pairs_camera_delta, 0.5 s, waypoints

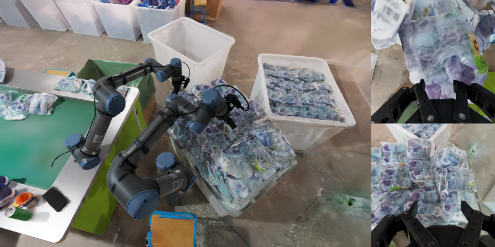R 233 -13 1020, 42 31 85, 51 70 -50, 88. L -65 -230 1486, 0 58 81, -31 77 -55, 55. Camera 1234, 0 -59 -81

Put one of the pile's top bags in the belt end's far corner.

R: position x=+0 y=+0 z=+0 rotation rx=+0.0 ry=+0.1 rz=+0.1 | L: position x=+0 y=+11 z=+15 rotation rx=-0.2 ry=-0.2 rz=-0.3 grip=-40
